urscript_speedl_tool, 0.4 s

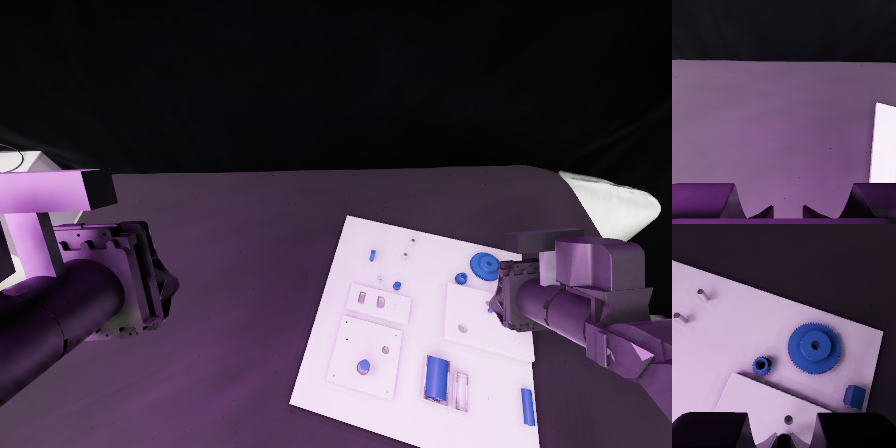R 280 492 146, -6 81 59, 100 0 9, 10. L -205 315 116, -4 67 74, 100 0 5, 25. Camera 547, 0 84 54, 100 0 0

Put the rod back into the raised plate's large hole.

speedl(in_tool([-0.004, 0.001, 0.004, 0.01, -0.01, 0.01]), a=5) # right
rq_move(255) # right
speedl(in_tool([0.000, 0.000, 0.000, 0.00, 0.00, 0.00]), a=5) # left
rq_move(170) # left
